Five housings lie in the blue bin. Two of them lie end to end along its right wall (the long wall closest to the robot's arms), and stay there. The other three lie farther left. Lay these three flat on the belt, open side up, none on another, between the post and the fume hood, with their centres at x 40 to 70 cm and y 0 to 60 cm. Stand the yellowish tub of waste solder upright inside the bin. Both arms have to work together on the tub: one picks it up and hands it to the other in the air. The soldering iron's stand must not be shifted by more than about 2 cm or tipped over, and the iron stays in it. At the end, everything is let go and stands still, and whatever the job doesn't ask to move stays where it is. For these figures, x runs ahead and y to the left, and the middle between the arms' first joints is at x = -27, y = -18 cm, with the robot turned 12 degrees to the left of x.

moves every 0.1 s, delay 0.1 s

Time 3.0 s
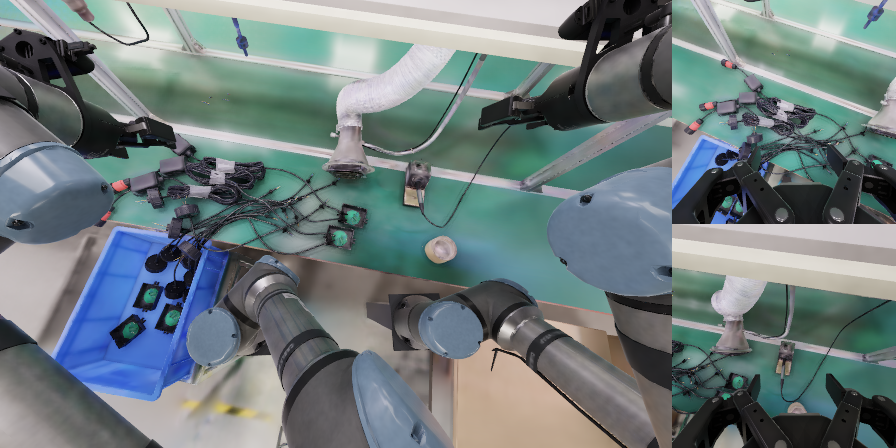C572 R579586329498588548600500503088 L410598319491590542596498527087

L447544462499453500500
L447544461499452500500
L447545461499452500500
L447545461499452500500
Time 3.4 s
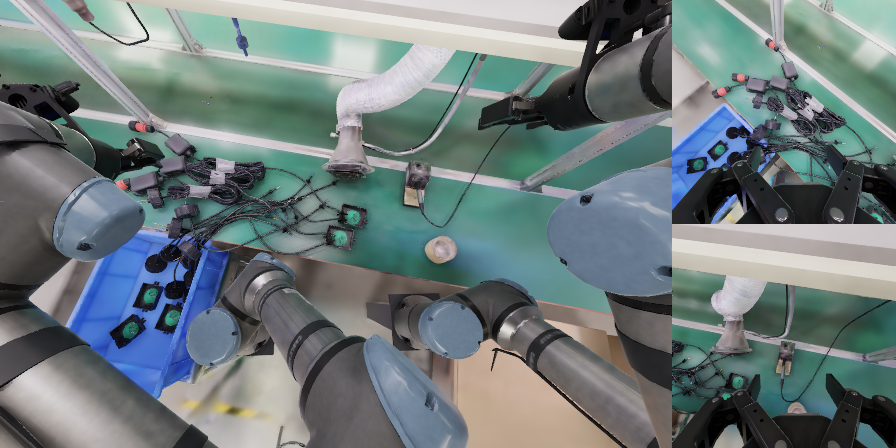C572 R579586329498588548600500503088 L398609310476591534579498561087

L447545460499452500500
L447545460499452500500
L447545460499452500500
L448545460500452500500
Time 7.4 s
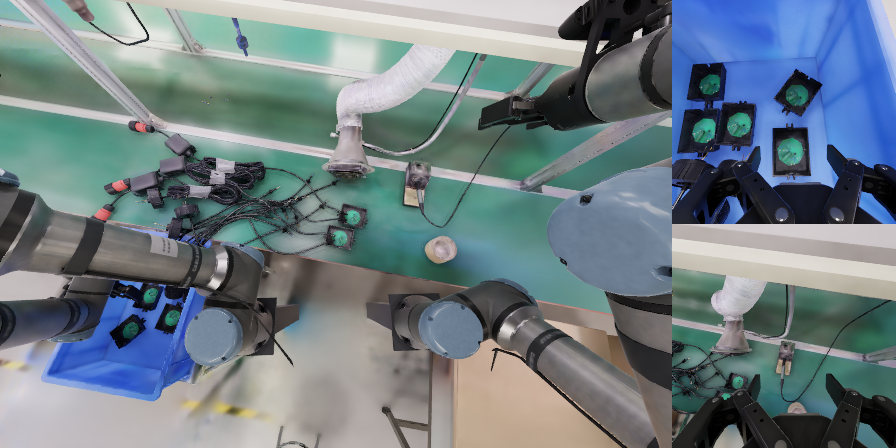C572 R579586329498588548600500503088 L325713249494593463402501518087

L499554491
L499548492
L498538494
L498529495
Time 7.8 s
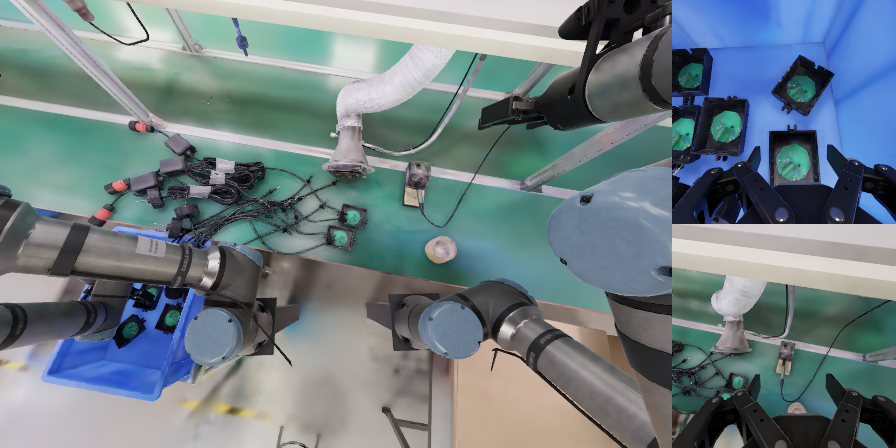C572 R579586329498588548600500503088 L325727246494593463402501518087

L498521497
L498514498
L498508499501500501460
L498503500501500501460
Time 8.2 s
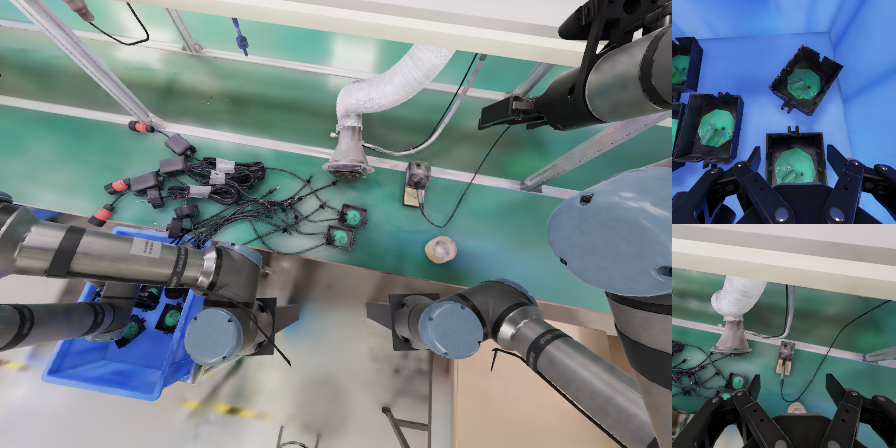C572 R579586329498588548600500503088 L325732245494593463402501518087

L499501500501500501460
hold
L500494501500500500460
L500489502500500500460
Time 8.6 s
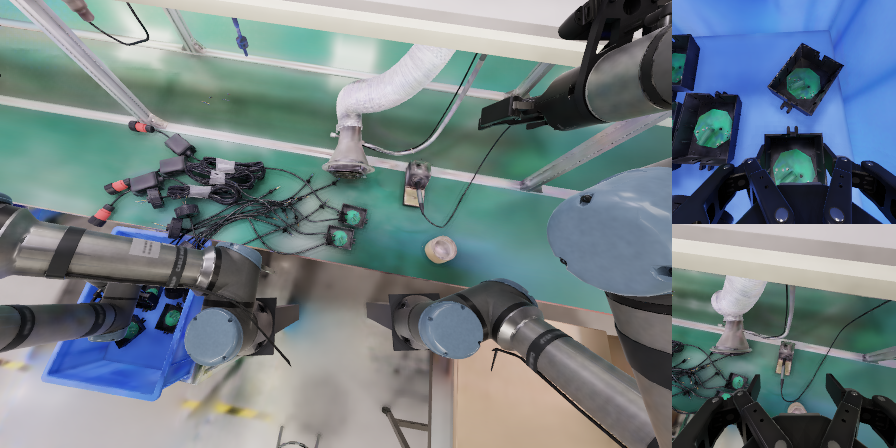C572 R579586329498588548600500503088 L325733245493593463402500518073

L501471506500500500460
L501454509500500500460
L501445511
L502440512
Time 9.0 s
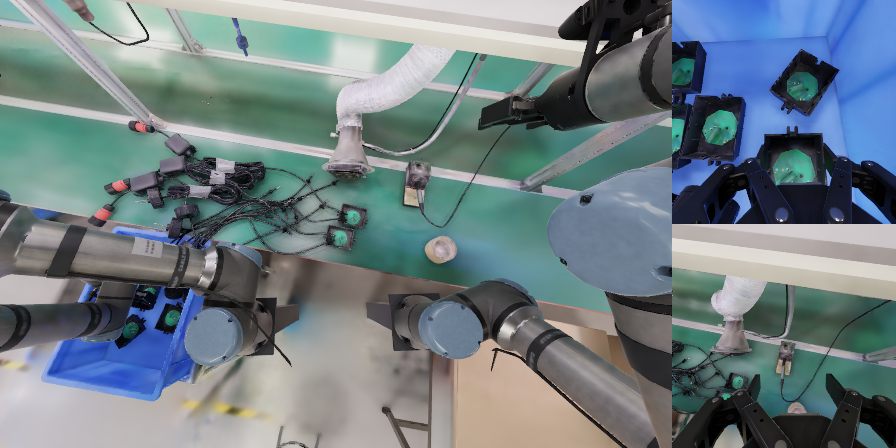C572 R579586329498588548600500503088 L325728246493593463402500518073

L502447511
L502455509
L501468507
L501480504
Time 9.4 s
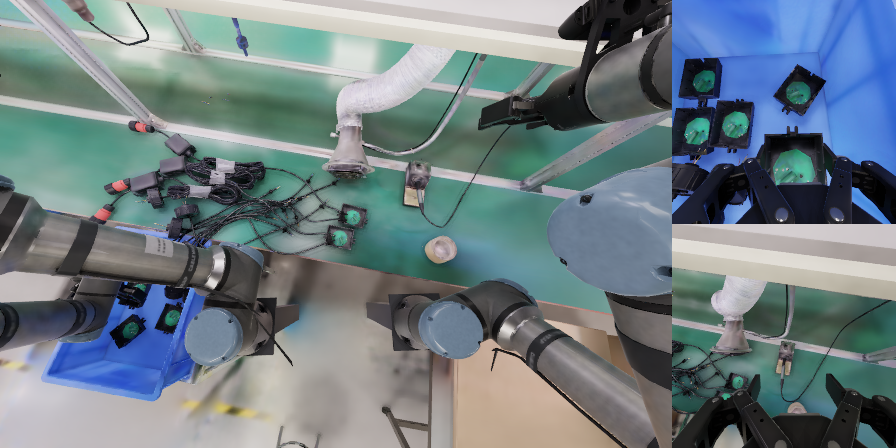C572 R579586329498588548600500503088 L326716248494593463402500518073

L500488503
L500493502
L500496501
L499497501
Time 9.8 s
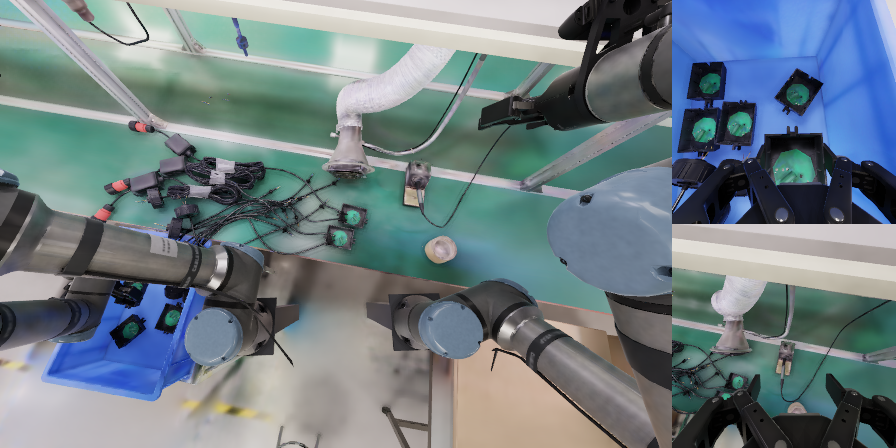C572 R579586329498588548600500503088 L326712249494593463402500518073

L499498501
hold
hold
hold
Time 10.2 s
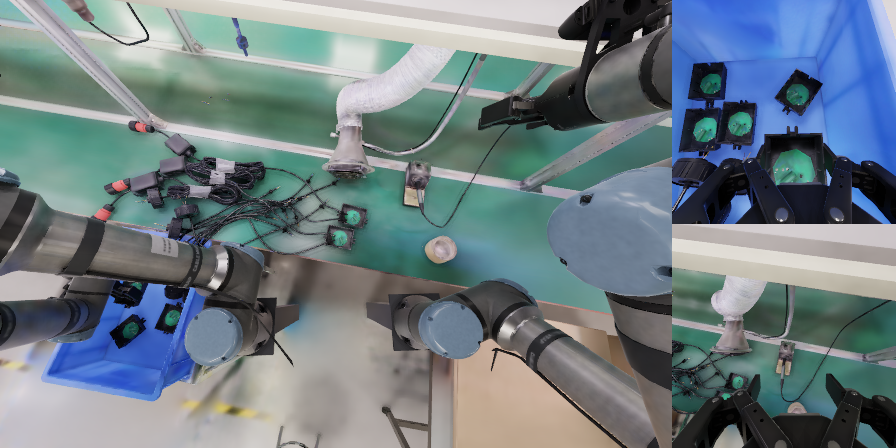C572 R579586329498588548600500503088 L326711249493593463402500518073

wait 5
L501485503
L502469506
L503444511
L504424516
L508411527500507500490
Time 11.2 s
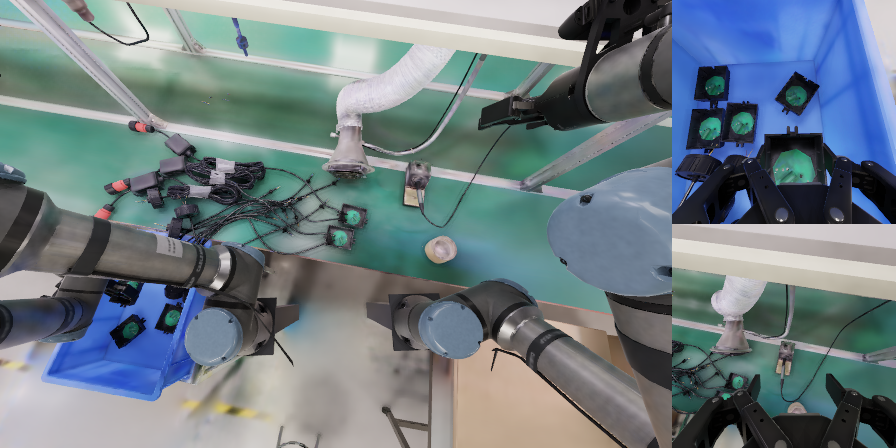C572 R579586329498588548600500503088 L326705251493593463402500518073

L513404538500514500490
L519414550499525500490
L524426559499534500490
L527443564499540501490
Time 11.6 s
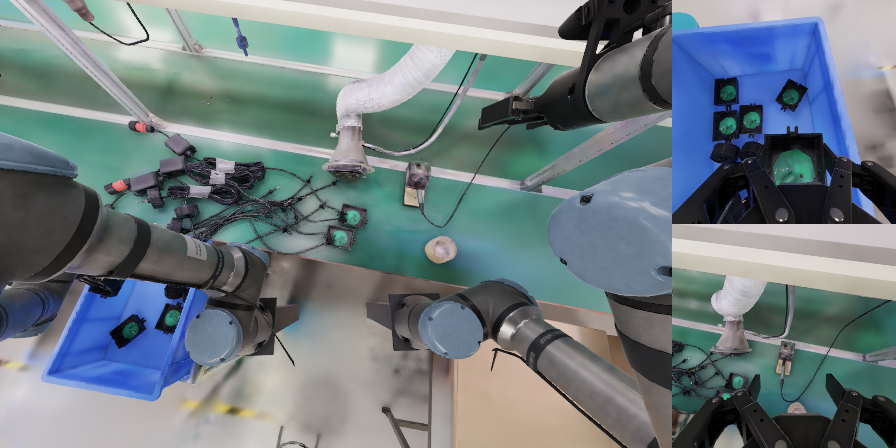C572 R579586329498588548600500503088 L328683259490593464404500528073

L529457567499544501490
L531468569499546500490
L532475570499547500490
L534480573499547500490
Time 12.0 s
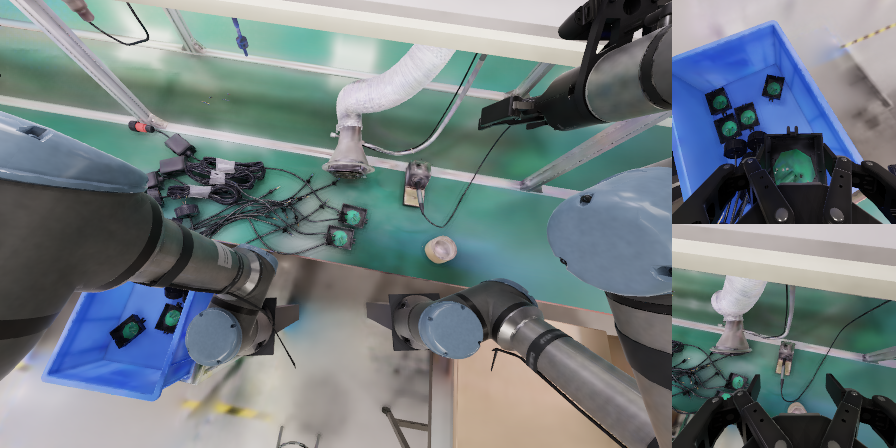C572 R579586329498588548600500503088 L334672275477592469420500559073

L535483574499547501490
L537486577500547501490
L538488579500547501490
L540490581500547501490
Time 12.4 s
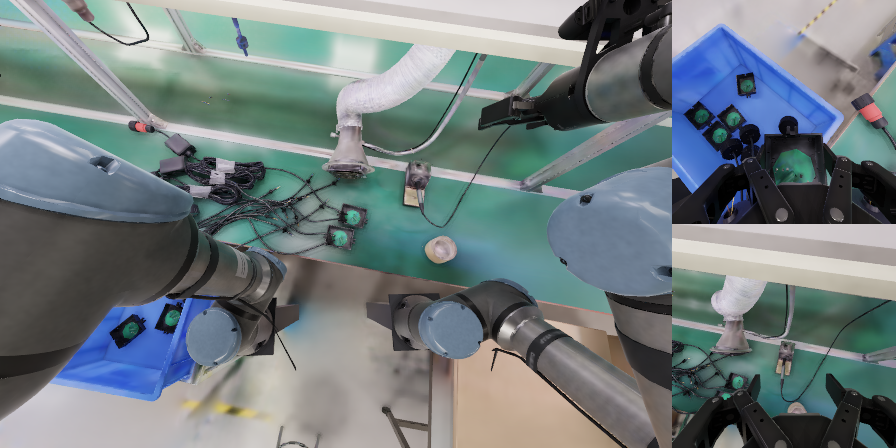C572 R579586329498588548600500503088 L341667290468592478444500583073

L542493583500547500490
L545496586500547500490
L547499588500547500490
L547501591500547501490
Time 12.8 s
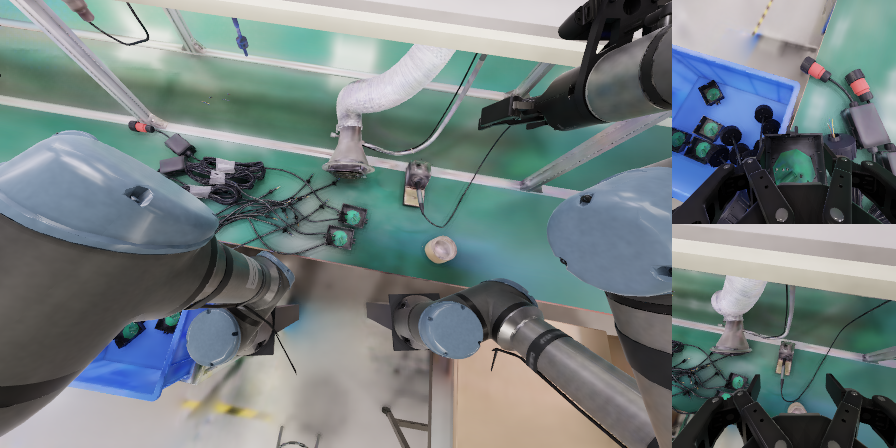C572 R579586329498588548600500503088 L351665312461592494485500599073

L548502593500547501490
L549503594500547501490
L550504594500547501490
L550505594500547501490
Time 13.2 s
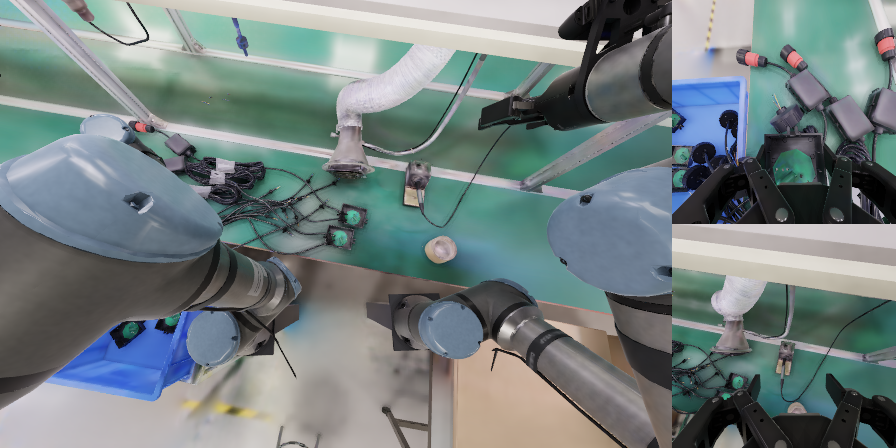C572 R579586329498588548600500503088 L362665335461592510524500597073

L551505594500547501490
L551505594500547500490
L551505594500547500490
L551505594500547500490
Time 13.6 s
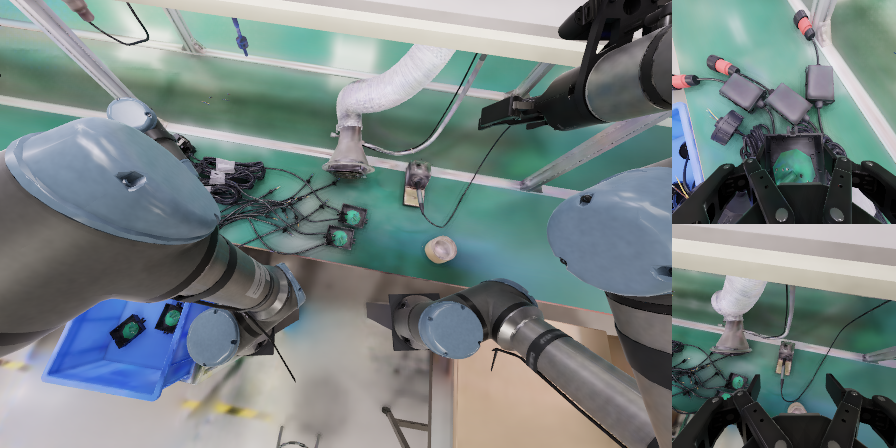C572 R579586329498588548600500503088 L374667357468592524559500581073

L551505593500547500490
L551506595500546500490
L551508597500546500490
L549512600500542500490
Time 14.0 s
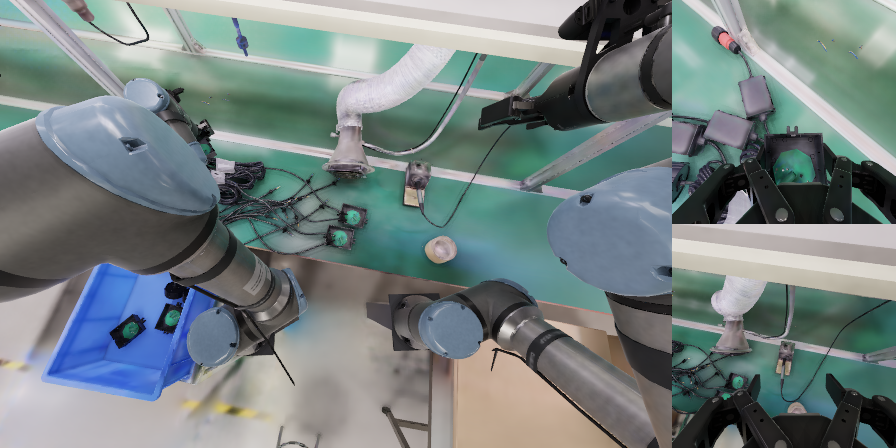C572 R579586329498588548600500503088 L385668380479592534585500552073

L546516602500538500490
L540522601499529500490
L535527600498522500490
L530530596498516500490
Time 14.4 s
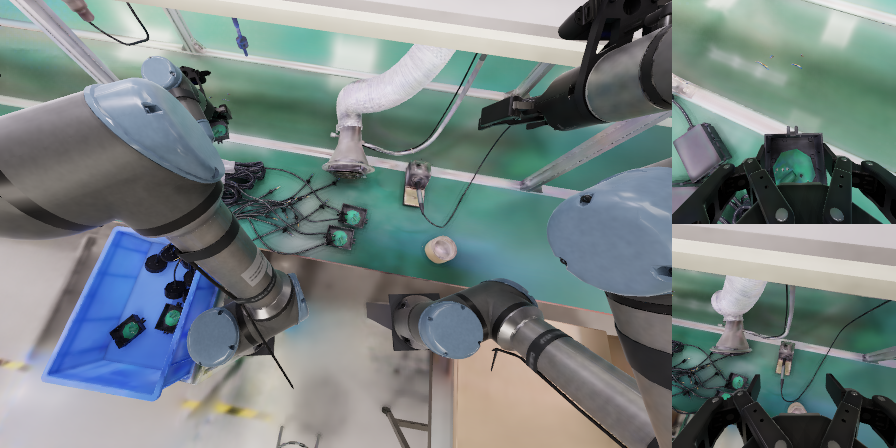C572 R579586329498588548600500503088 L395670401490592539597500525073

L527532593498511500490
L523535586498509500490
L521537581498507499490
L516540564498505500490
